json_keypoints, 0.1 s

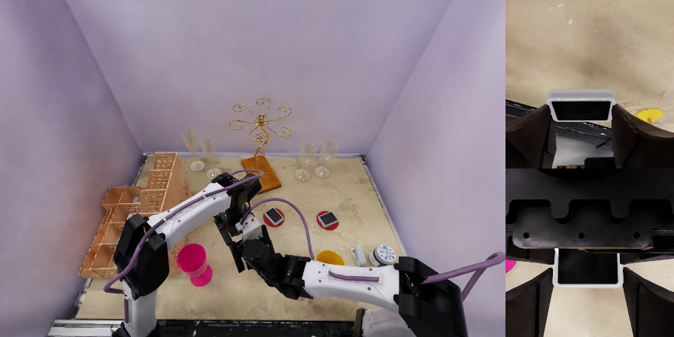R 234 23 110, 74 44 -51, 51 -86 0, 71. L 257 37 115, 0 -1 -100, 50 -86 1, 67. Camera -54 9 814, 67 -1 -74, -1 -100 0
{"right": {"points": [145.6, -29.3, 172.1, 211.1, 62.3, 110.3, 257.5, -16.3, 110.5]}, "left": {"points": [257.1, 38.6, 235.0, 279.3, -0.2, 115.5, 235.6, 74.6, 114.5]}}

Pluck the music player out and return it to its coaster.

{"right": {"points": [145.6, -29.3, 172.1, 214.1, 56.9, 110.2, 254.4, -11.3, 110.4]}, "left": {"points": [257.9, 38.0, 257.8, 277.7, 3.6, 138.4, 239.4, 69.1, 137.3]}}
